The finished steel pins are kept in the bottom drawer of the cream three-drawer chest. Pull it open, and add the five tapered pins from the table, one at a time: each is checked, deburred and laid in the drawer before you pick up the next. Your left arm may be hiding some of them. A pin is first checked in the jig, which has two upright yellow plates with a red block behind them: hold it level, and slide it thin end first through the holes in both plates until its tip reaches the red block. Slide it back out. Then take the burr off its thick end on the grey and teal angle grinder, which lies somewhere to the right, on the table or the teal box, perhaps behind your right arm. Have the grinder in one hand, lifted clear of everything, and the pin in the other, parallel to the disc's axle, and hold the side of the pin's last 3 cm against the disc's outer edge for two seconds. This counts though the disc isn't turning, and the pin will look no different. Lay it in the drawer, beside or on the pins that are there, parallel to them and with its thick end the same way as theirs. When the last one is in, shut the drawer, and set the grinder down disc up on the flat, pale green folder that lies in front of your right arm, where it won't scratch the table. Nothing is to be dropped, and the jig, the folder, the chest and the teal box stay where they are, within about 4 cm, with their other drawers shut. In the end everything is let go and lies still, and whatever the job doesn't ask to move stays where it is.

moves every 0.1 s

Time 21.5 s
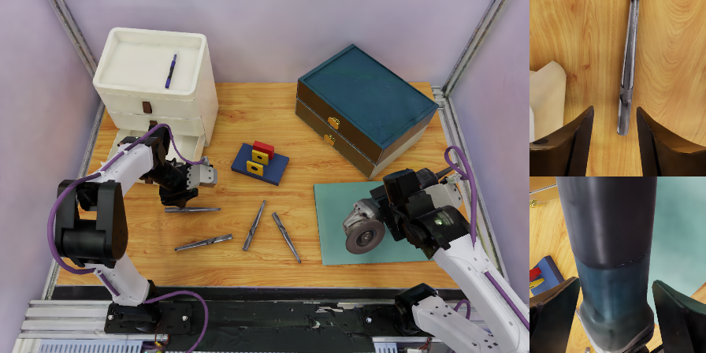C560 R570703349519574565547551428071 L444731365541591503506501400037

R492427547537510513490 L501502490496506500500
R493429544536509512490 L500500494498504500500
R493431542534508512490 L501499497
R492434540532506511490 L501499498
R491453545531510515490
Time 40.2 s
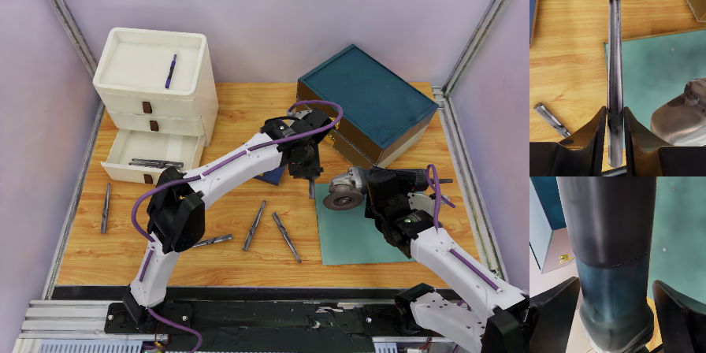C560 R568710368527557578500581441071 L528709373528587541596471495014

R497485511508500503490 L499511489496498506490
R496485511508500503490 L496511487496499506490
R496485511508500503490 L494512486496499506490
R495485511508500503490 L493512487496499506490
R495485511508500503490 L493512487496499506490
R496485511508500503490 L493512487496499506490
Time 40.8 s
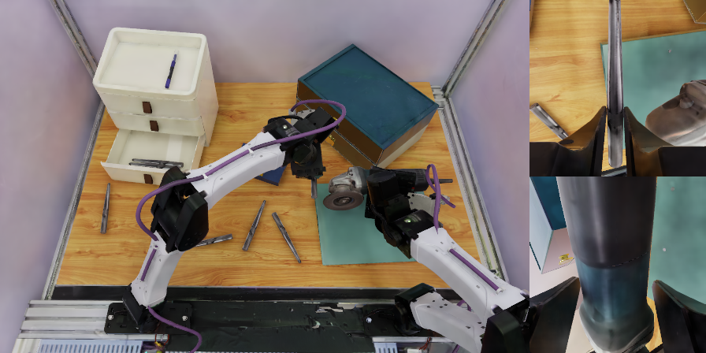C560 R568710368527557578500581441071 L529710373527587541596472496014

R496485511508500503490 L494511488496499506490
R496485511508500503490 L494510491497499505490
R495485511508500503490 L495508495498499504490
R495485511508500503490 L496505499
R496485511508500503490 L498503501
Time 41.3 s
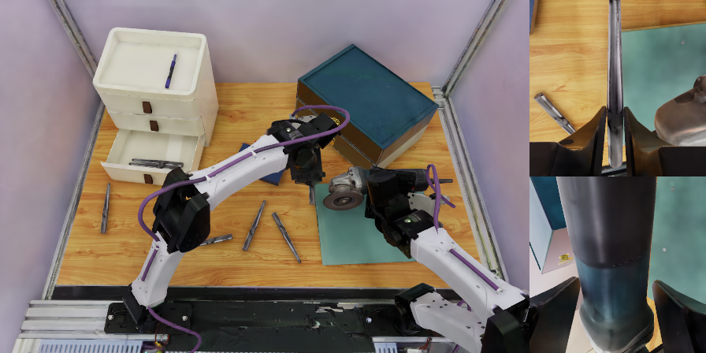C560 R568710368527557578500581441071 L528712370523589539597476497014

R496485511508500503490 L499502501
R496485511508500503490
R495485511508500503490
R495485511508500503490
R495485511508500503490 L505500499
R496485511508500504490 L509500497500501499490
R496484511508500504490 L509499497
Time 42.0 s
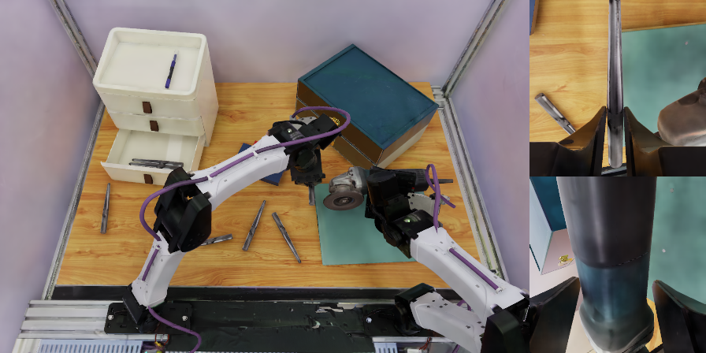C560 R569710368527557578500581441071 L528713370522590538597478498014

R495484511508500504490 L512496497
R494484511508500504490 L513492497
R494484511508499504490 L514489498501500497490
R495485511508500504490 L514489498501500497490
R495486510508500504490 L514491499
